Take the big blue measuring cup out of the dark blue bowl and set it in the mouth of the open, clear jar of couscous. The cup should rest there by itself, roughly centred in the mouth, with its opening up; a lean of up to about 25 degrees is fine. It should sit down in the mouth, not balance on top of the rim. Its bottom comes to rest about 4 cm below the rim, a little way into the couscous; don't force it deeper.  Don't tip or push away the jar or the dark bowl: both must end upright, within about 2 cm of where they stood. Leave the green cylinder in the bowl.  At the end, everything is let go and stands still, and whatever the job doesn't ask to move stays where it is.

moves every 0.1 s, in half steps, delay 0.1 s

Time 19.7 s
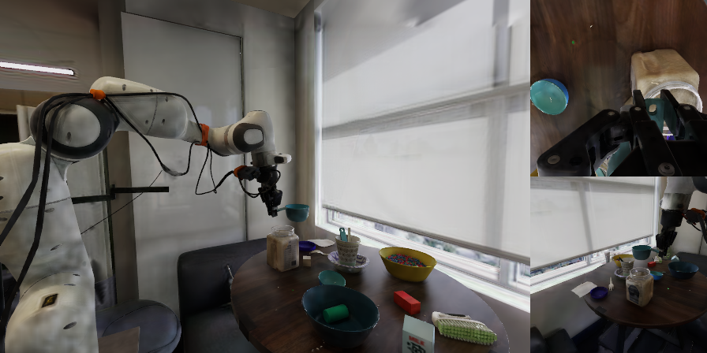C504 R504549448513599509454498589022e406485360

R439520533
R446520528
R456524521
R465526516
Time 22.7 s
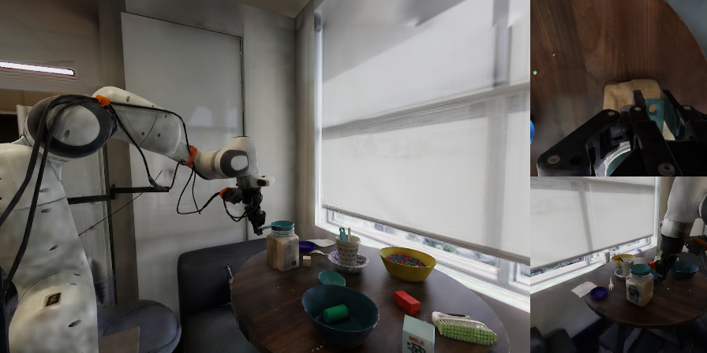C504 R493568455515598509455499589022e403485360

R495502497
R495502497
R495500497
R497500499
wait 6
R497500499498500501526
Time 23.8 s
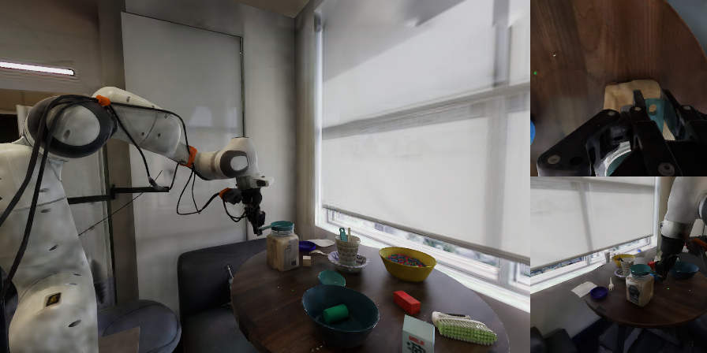C504 R493568455515598509455499589022e403485360

R497500499498500501526
R497500499498500501526
R502496499500502500518
R506492500502502499509
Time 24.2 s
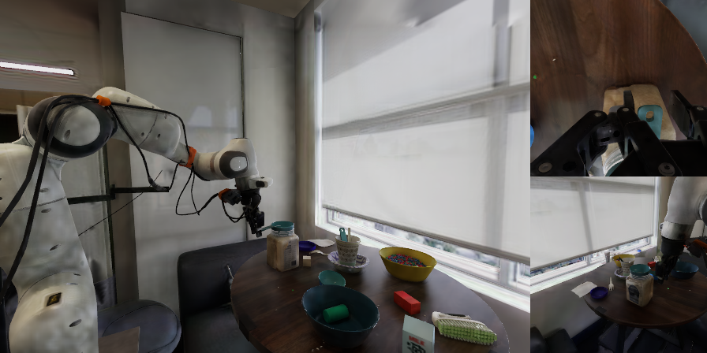C504 R491569455514599508455500589048e403485360

R508492499
R508494499
R508496499
R508498499
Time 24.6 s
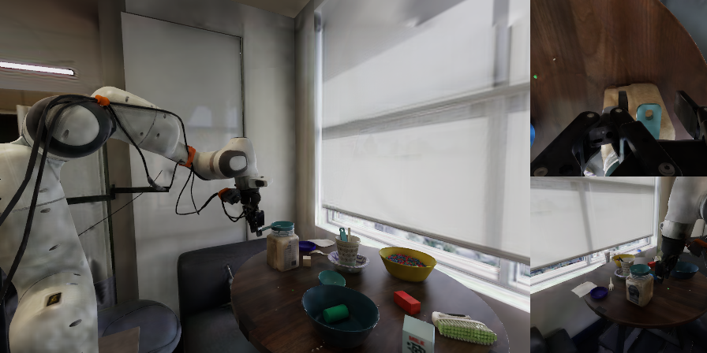C504 R491568454515599508455499589048e403485360

R506498500
R505498503
R503498503
R501478504
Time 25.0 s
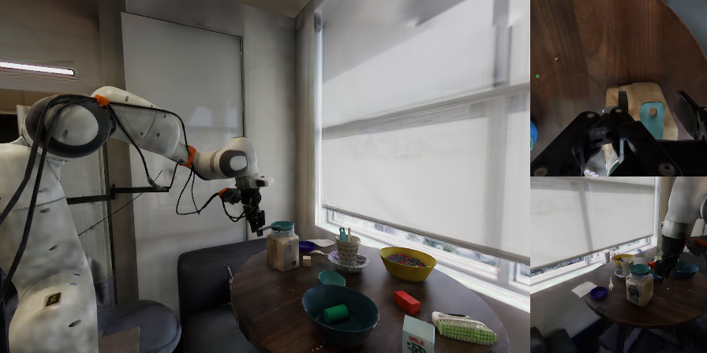C504 R492568454515599508455499590048e403485360

R501456504
R496432499
R491416497
R485418494
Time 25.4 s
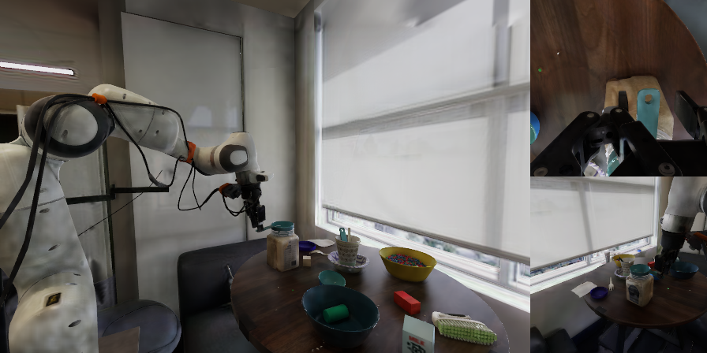C504 R492559454515598508456499590048e402485359

R483428493
R482448495
R485462499
R486480502
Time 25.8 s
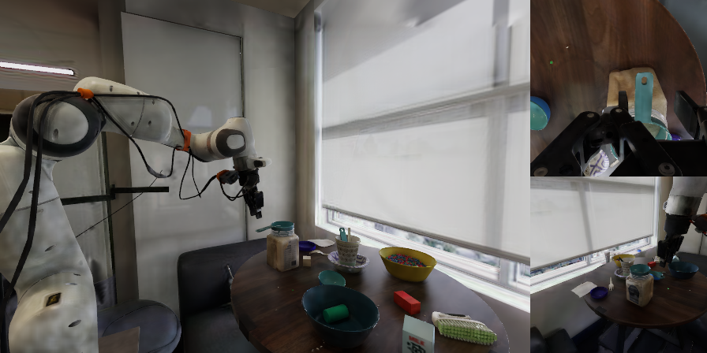C504 R491550453516598508456500590048e400485358

R489492506
R489500506
R489504506
R492504507
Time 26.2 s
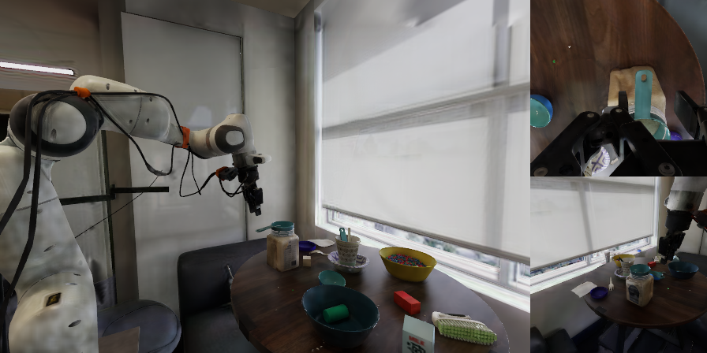C504 R491549452516598508456500590048e400485357

R492504507
R492504507
R494502506
R497502505
hold
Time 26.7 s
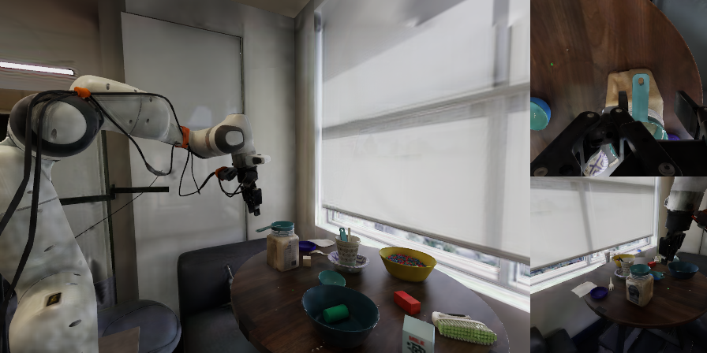C504 R490549453515599508456499590048e400485357

hold
hold
hold
hold
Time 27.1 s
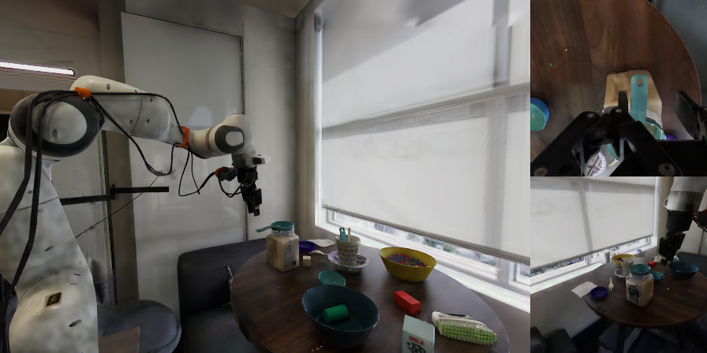C504 R490549453514599508455499589048e400485357

hold
hold
hold
hold
